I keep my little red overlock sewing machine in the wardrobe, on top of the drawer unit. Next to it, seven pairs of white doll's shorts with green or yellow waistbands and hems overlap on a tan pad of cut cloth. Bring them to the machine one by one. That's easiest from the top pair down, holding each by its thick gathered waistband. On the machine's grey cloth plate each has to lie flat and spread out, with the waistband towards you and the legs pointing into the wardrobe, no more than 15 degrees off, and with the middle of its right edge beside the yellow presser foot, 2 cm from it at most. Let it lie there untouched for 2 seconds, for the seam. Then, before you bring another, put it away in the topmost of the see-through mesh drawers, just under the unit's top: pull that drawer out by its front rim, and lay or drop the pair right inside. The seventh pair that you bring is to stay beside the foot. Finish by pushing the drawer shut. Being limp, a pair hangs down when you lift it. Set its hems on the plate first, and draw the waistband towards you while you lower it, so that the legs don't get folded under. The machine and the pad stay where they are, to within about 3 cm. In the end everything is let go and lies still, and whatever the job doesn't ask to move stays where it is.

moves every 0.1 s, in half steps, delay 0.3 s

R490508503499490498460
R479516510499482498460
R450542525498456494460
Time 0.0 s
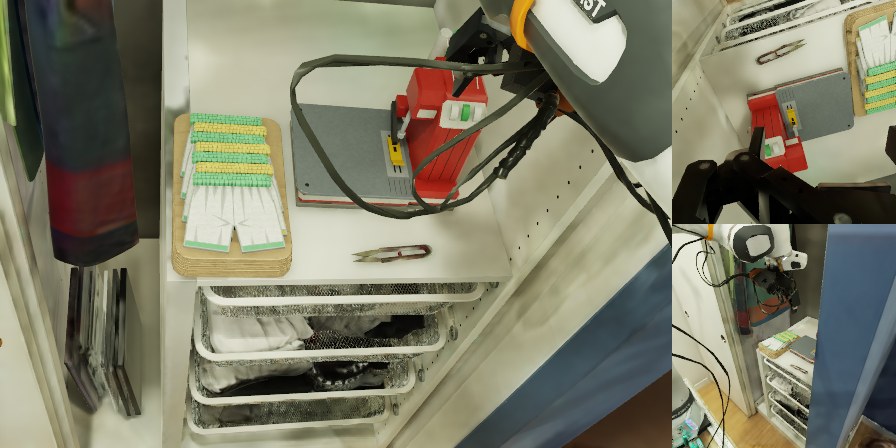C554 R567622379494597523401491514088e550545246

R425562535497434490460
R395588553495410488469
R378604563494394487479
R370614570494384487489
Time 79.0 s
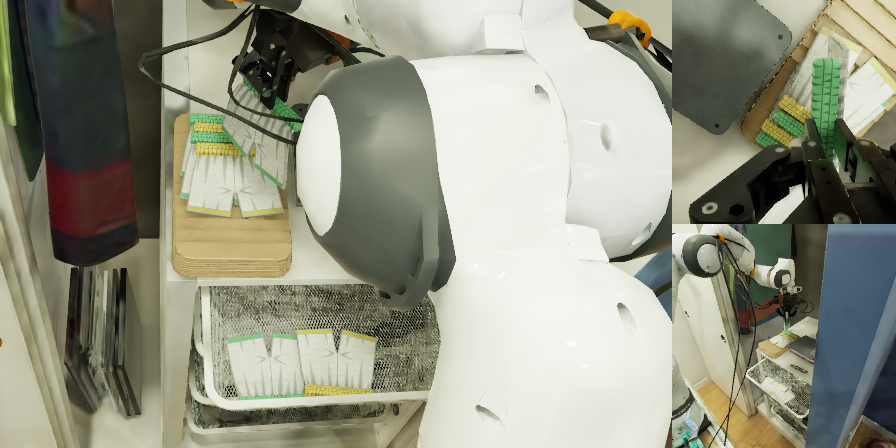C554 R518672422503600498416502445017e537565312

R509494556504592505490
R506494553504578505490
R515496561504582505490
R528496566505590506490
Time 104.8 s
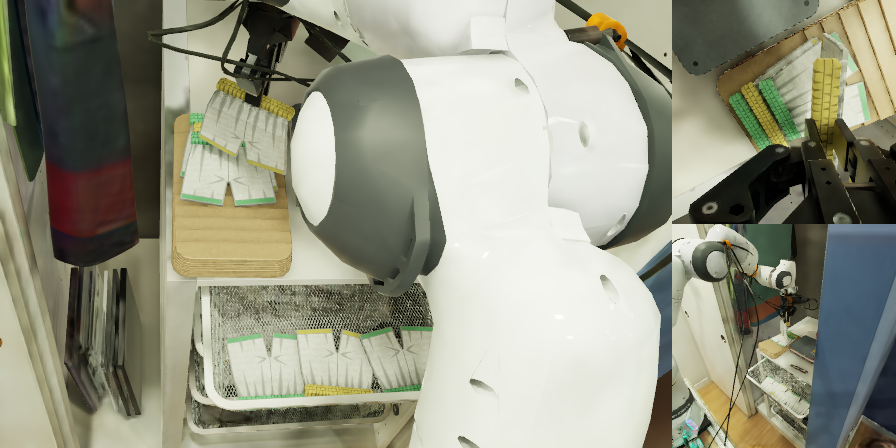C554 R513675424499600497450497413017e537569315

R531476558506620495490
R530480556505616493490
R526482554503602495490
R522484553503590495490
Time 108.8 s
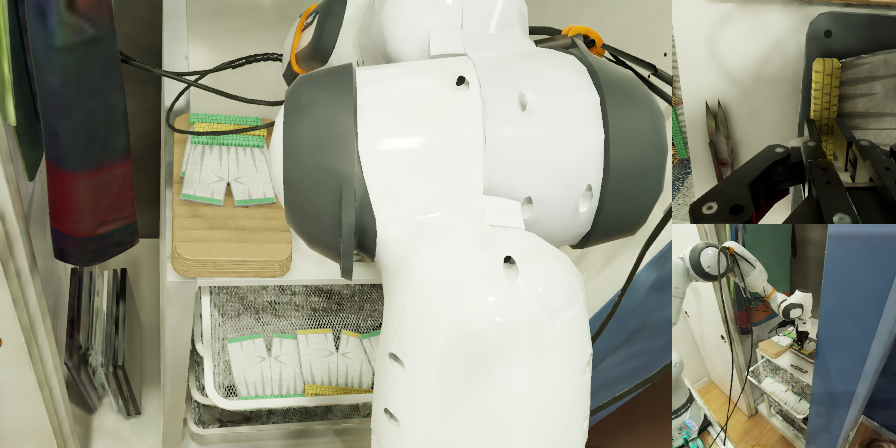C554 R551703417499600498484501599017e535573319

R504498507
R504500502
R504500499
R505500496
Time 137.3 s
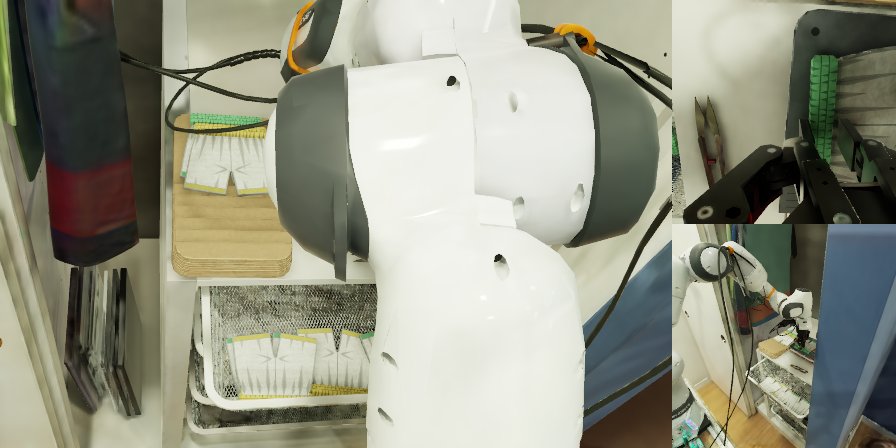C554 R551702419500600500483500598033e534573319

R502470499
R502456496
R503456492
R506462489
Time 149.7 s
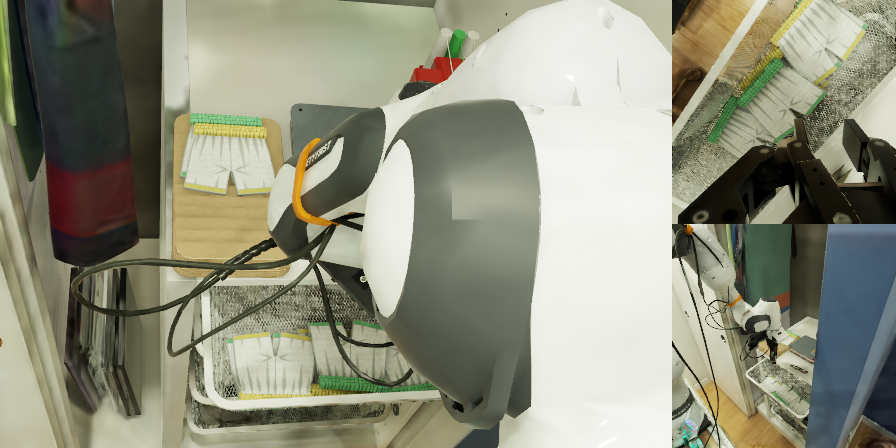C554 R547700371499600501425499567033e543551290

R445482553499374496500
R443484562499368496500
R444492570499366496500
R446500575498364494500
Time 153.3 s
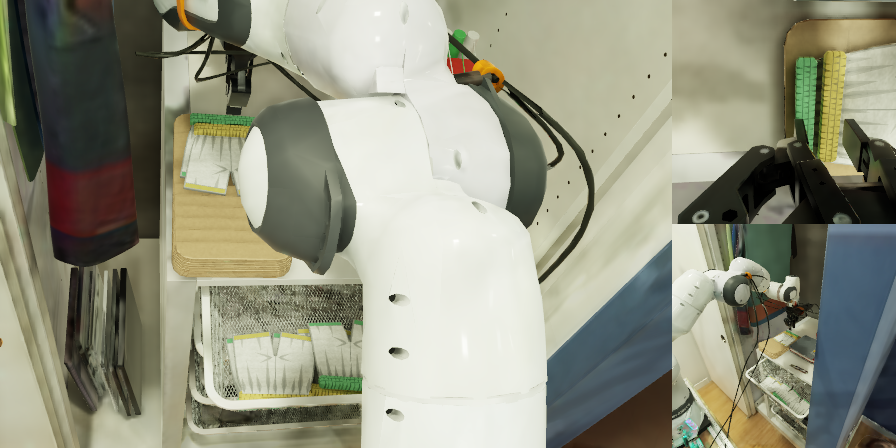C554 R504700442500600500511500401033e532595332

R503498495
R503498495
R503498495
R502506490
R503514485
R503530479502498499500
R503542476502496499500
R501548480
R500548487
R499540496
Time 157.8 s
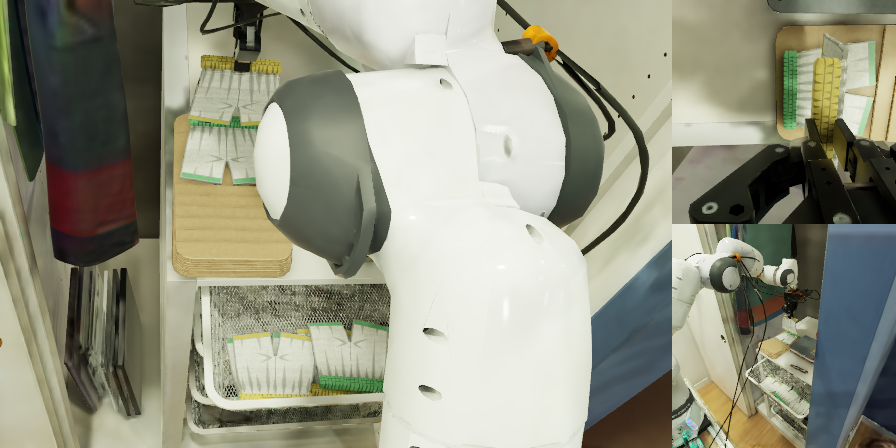C554 R506675439501600502506502400017e534580324

R535474483495624504490
R534472484498628504490
R535474486498630504490
R534474487498630504490
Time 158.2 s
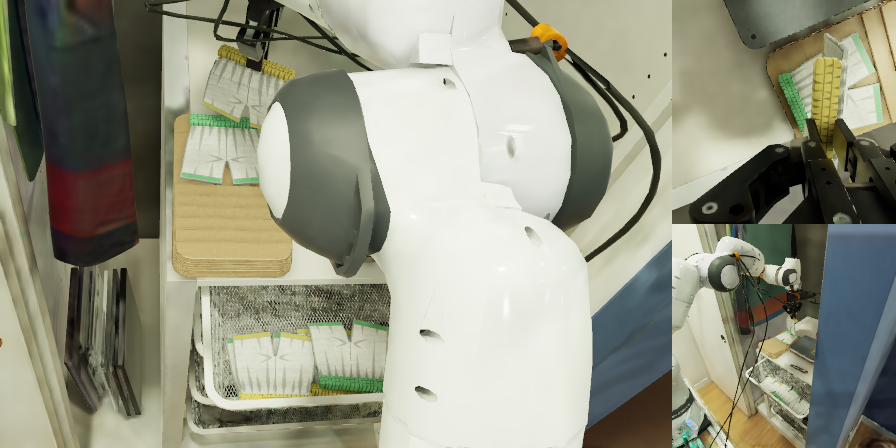C554 R512675439501600501457502410017e534580324

R535478488498628504490
R535480488498626504490
R531482490497616505490
R525484489497606505490
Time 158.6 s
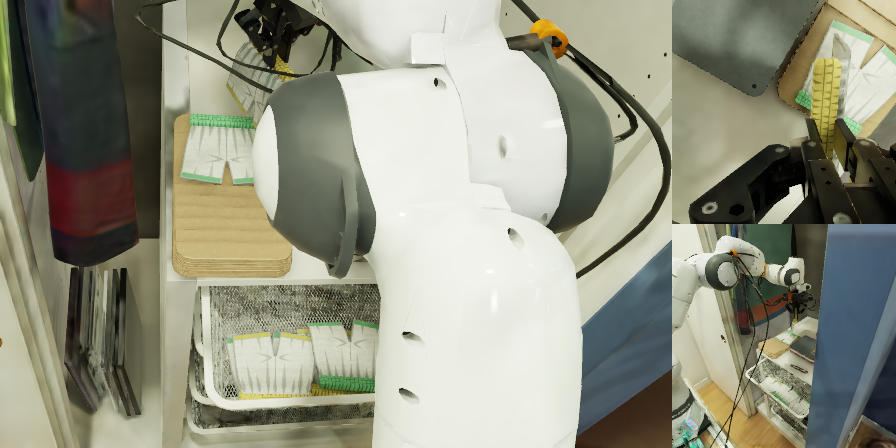C554 R518674441502600501412502453017e533579324

R525488489497596505490
R529490491497590505490
R540496495497598505490
R551500498497610505490
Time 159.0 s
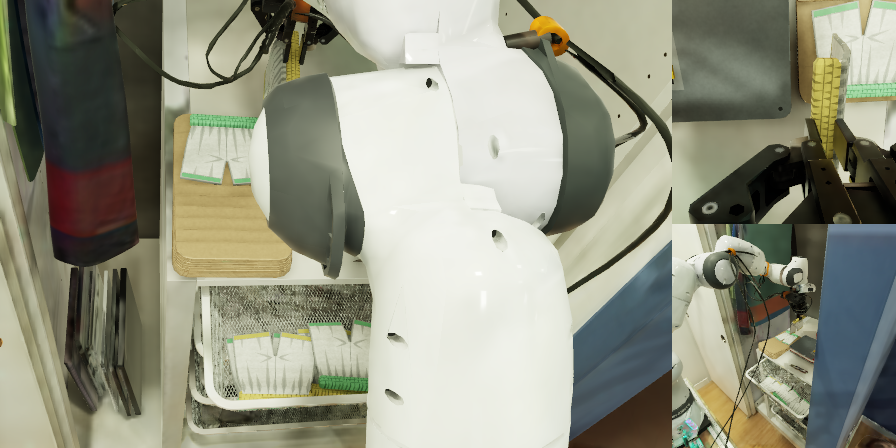C554 R523673441502600502400502500017e533579323

R559506502497620505490
R561508506497626505490
R555508506497622505490
R548506506497616505490
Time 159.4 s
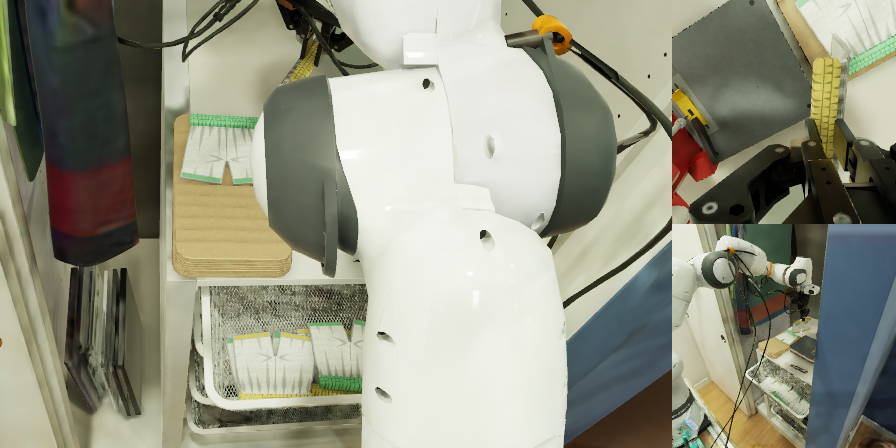C554 R532673443502600502415501553017e533580324

R533506501495600504490
R521506497495586504490
R519518479495558504490
R520530462497536505490
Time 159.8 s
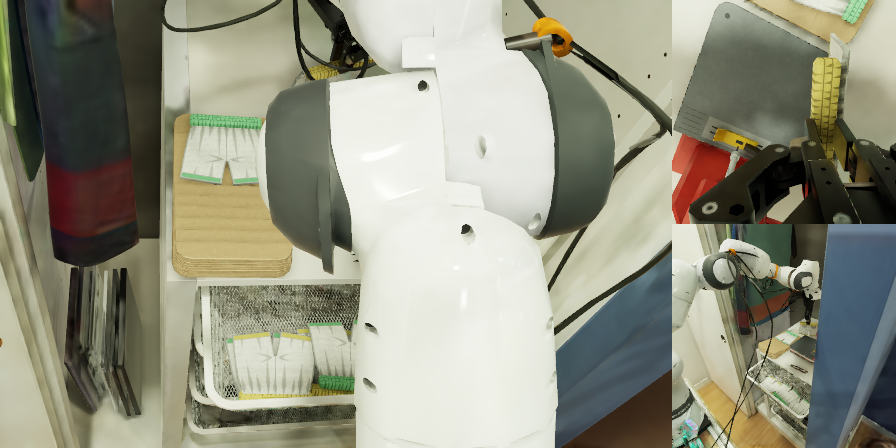C554 R541675444502600501458500591017e534582325

R520546438497520505490
R520556419500514506490
R515558400500510506490
R510552389498508507490
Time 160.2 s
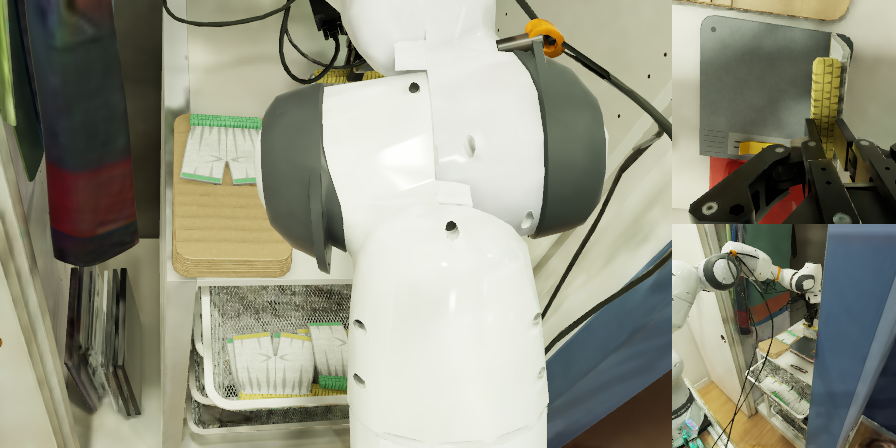C554 R546680442503600500478500597017e533582325

R507546383498506510490
R507542383498504510490
R505534395499504508490
R501526409499504508490
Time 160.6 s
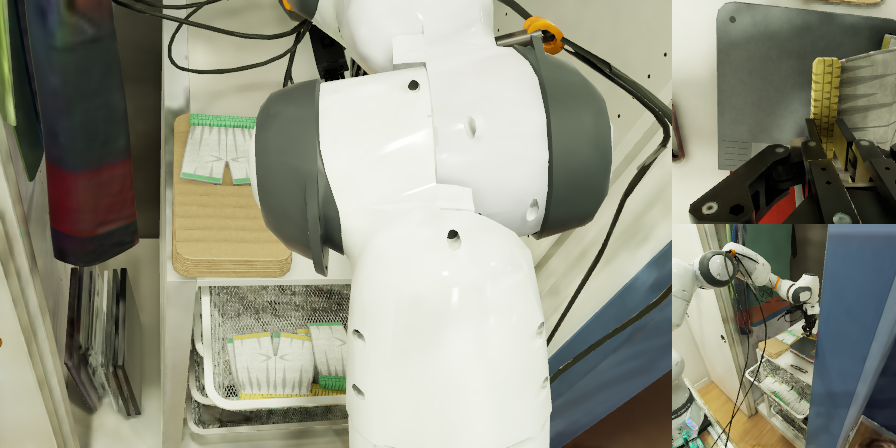C554 R550692433504600500481501598017e533579323

R494516434501502510490
R488510452501502510490
R487506466501502510490
R485506476501502510490
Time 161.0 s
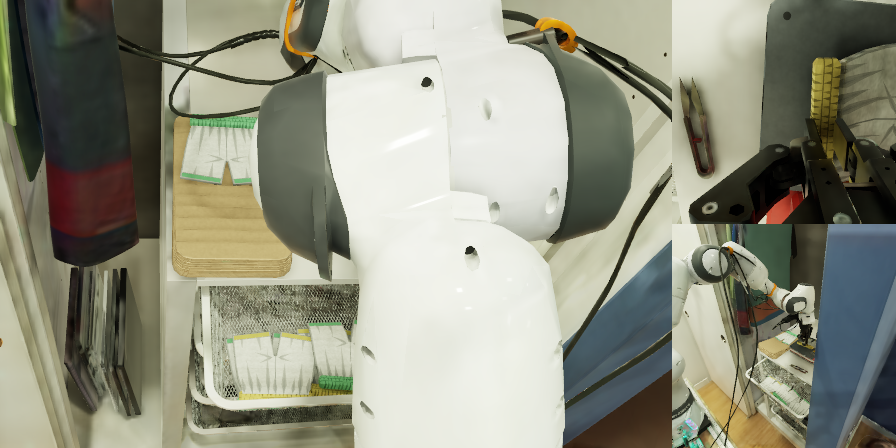C554 R553699423504600499481501598017e533575320

R483506480501502510490
R483508486501502507490
R485506486501504507490
R487502488501504507490
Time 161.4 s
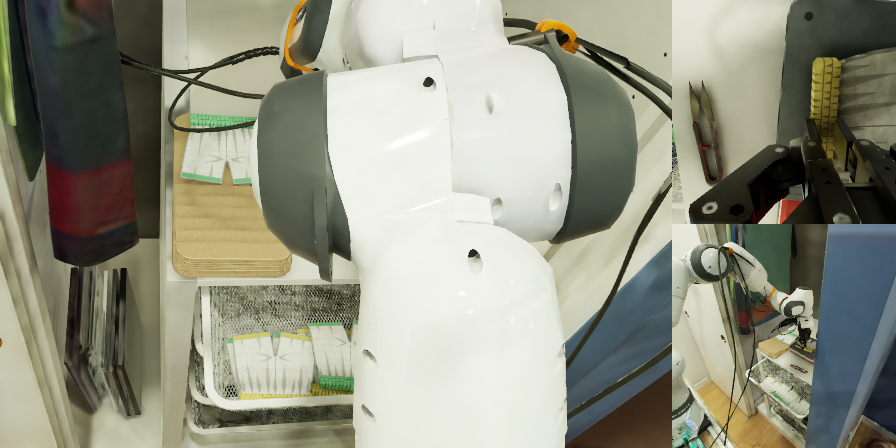C554 R553702420503600500481501598017e532575320

R488500489501504507490
R488500489501504507490
R488500489499504508490
R488500489499504508490
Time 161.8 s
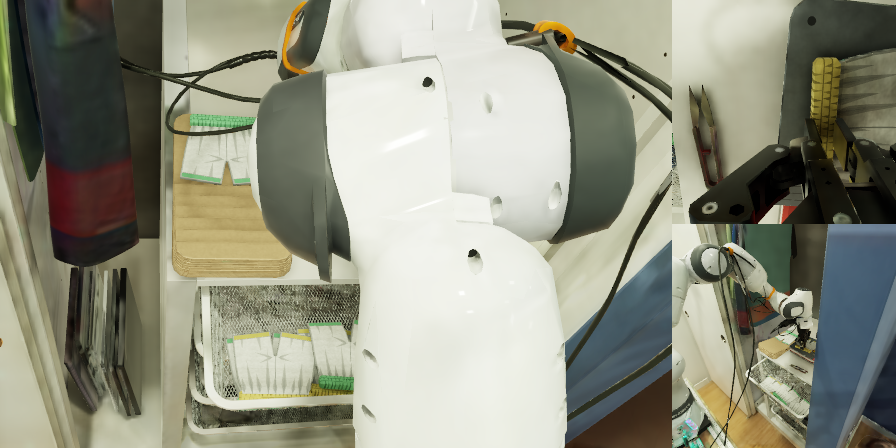C554 R552703420503600500481501598017e532575320

R491498489500502506490
R495496491
R498494494
R499492496
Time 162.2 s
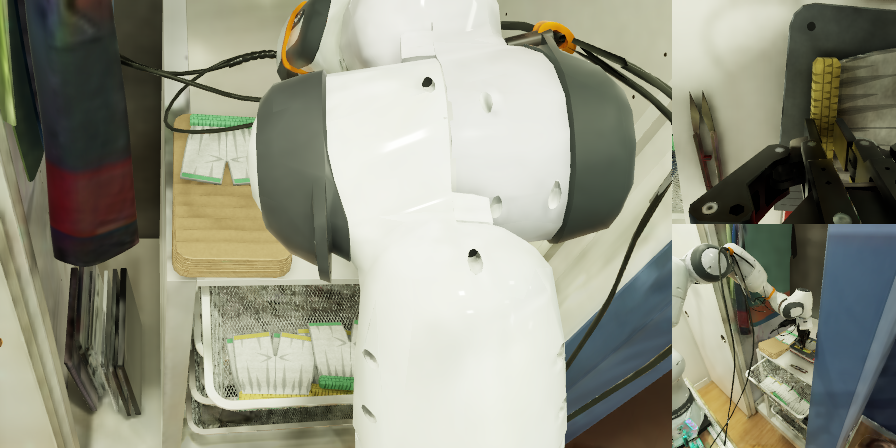C554 R551703420502600500482501598017e532575320

R499490496
R499492496
R497494497
R499498498
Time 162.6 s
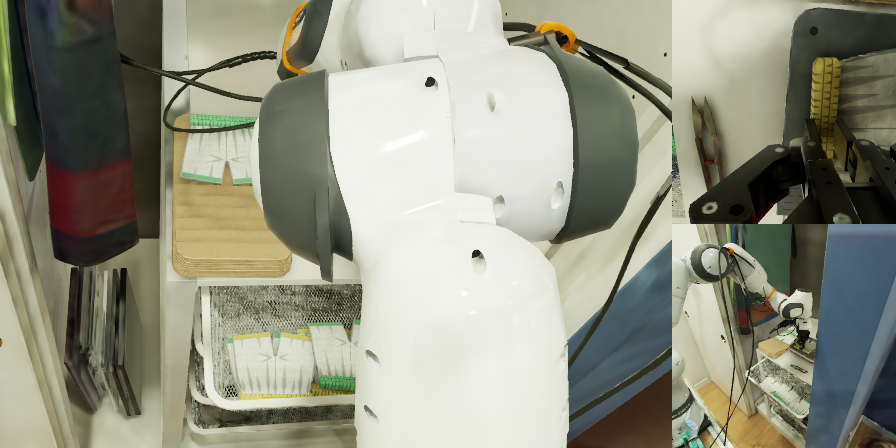C554 R551703419501600500482500598017e533575320

hold
hold
hold
hold
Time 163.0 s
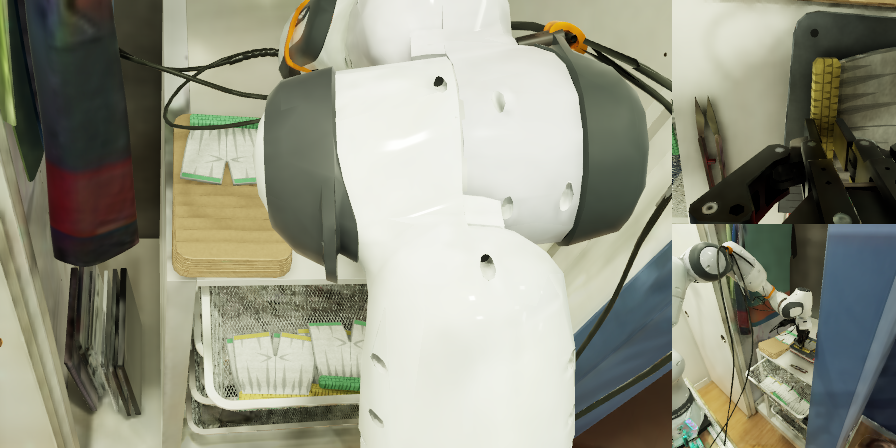C554 R551702419500600500482500598017e533574319

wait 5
R501502502500500500516
R501502502500500500516
R501502502500500500516
R501502502500500500508
R501494502
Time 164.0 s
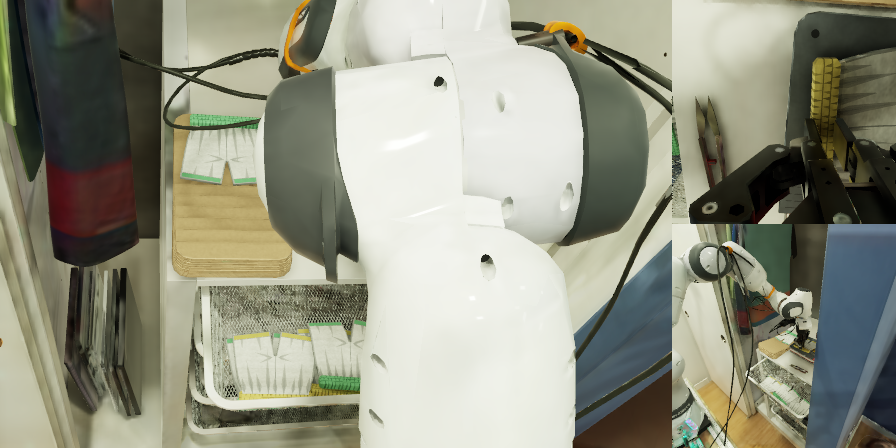C554 R551702419500600500482500598025e533573319

R501486502
R502472499
R502458496
R503454495
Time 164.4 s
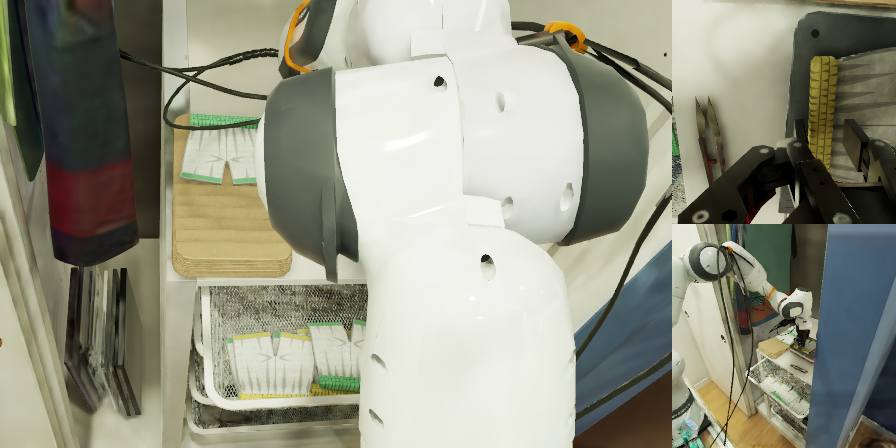C554 R551702419500600500482500598033e533573319

R504456489
R504466486
R503478485
R503486485
R503490485
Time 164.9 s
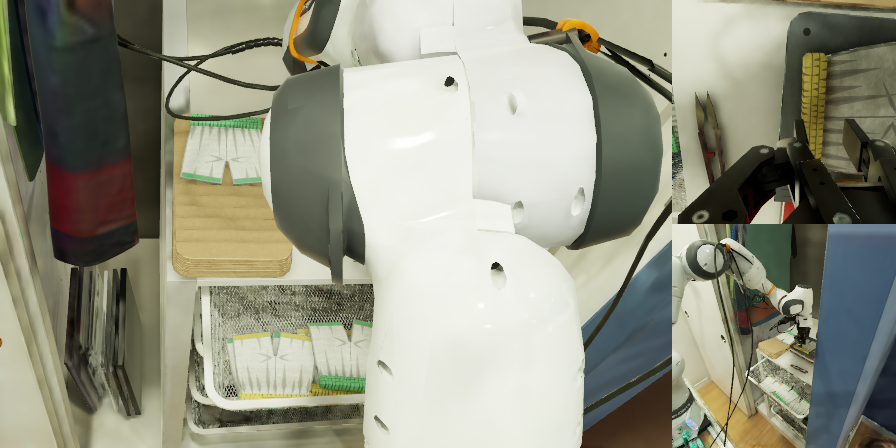C554 R551698420499600501482499598033e534572317

R501492486
R499492490
R498494494
R496496498
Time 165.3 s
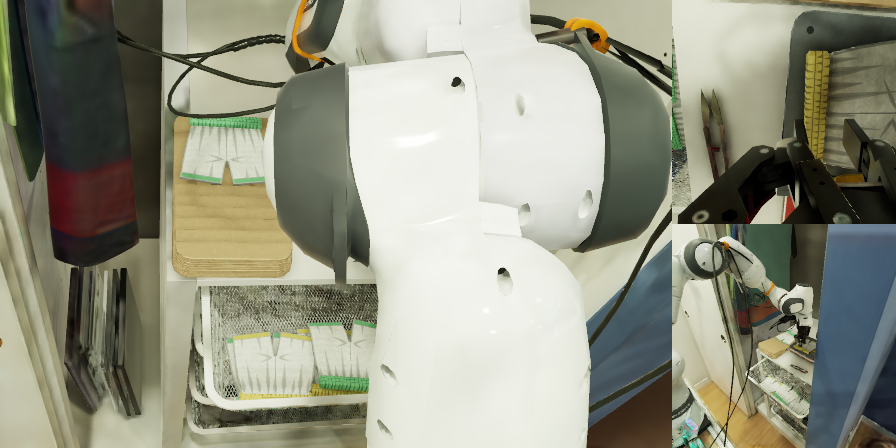C554 R551696419499600500482500598033e534571316

hold
hold
hold
R503502503
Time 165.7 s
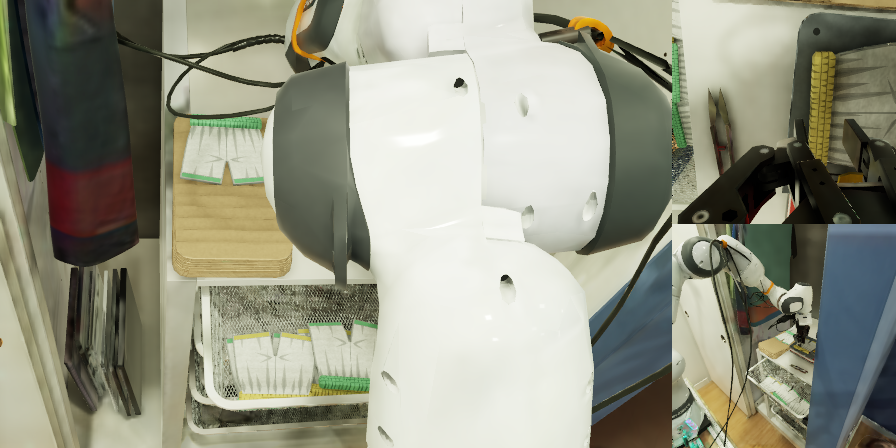C554 R551695418500600500482500598033e534570316

R503502503
R503502503
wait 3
R500514506
R499526508
R499540508
R498552510
R498554513
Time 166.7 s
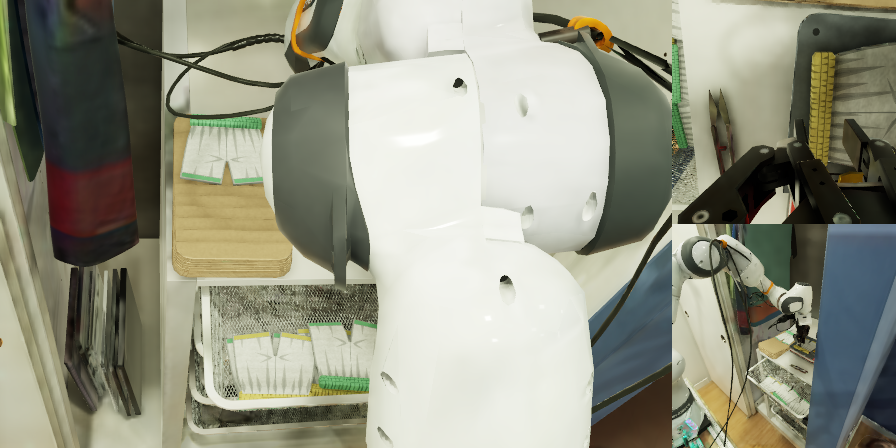C554 R551696417500600500482500598033e534570316

R497550518
R496536520
R497524521
R495514522504502505500
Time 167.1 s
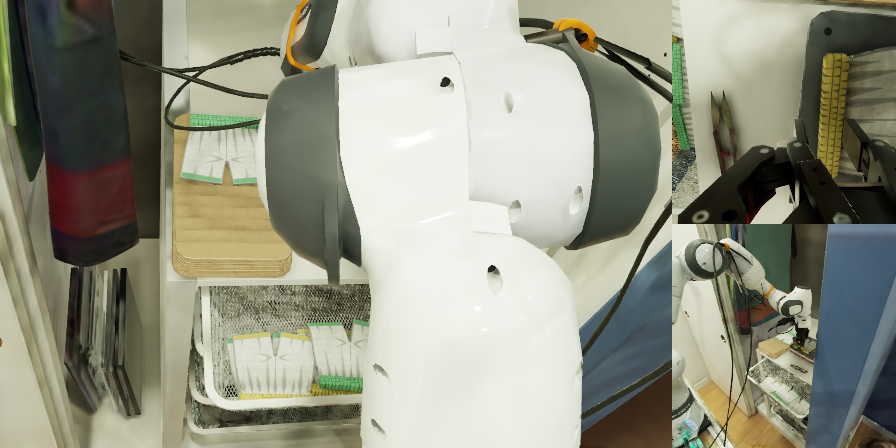C554 R551700416501600498482502598033e533572317

R494512521504502505500
R494512521504502505500
R494512521504502505500
R496512520
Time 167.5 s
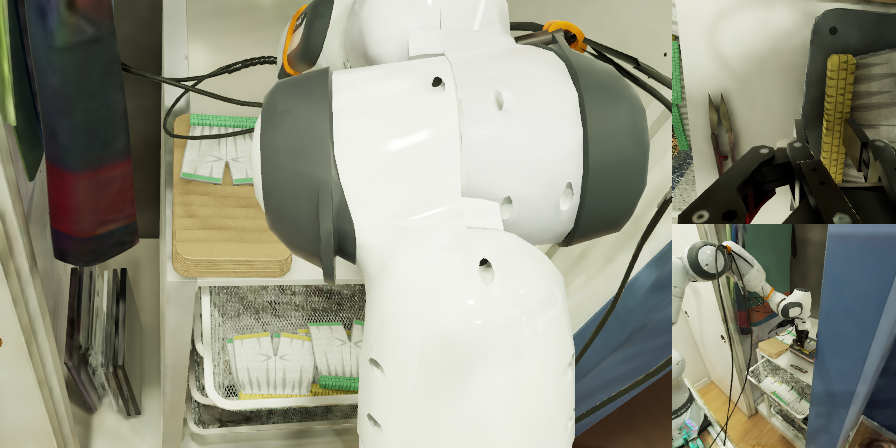C554 R552703416502600498482503598033e533573318

R499510514
R501506510
R500502506
hold
